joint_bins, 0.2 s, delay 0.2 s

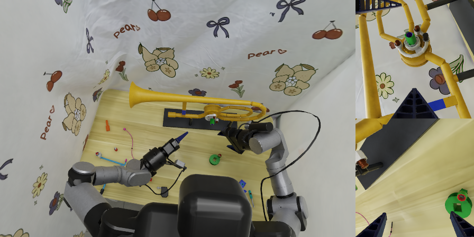R joints -33 -34 8 -103 -54 88 -23, 438 -149 160, 34 38 -86, -54 -67 -51, 75. L joints -46 54 -86 -97 -90 41 47, 445 31 187, 68 -73 -8, 14 24 -96, 0. Camera 20 56 1292, 41 2 -91, 7 -100 1

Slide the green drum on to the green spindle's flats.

117 135 147 141 140 140 136 172 128 128 128 128 128 128 128 0
